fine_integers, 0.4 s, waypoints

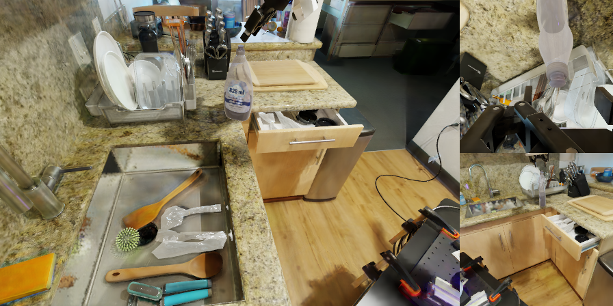R 837 119 472, 51 22 -83, -41 91 -1, 68. Camera 262 617 680, 58 -44 -68, -59 -81 2
83699,11851,47167,-5455,25030,1479,6788

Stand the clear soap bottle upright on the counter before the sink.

86329,12993,41547,-5241,25433,1505,6780
